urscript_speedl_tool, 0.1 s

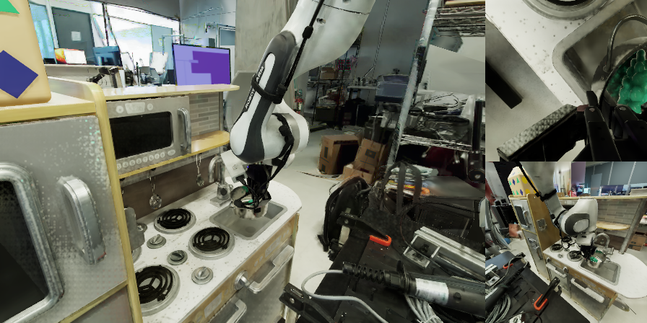R 56 396 639, -2 100 9, -30 -9 95, 6. Camera 549, 1 36 93, 100 -3 0

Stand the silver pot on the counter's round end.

speedl(in_tool([-0.190, 0.130, 0.018, 0.00, 0.00, 0.00]), a=5)
rq_move(255)
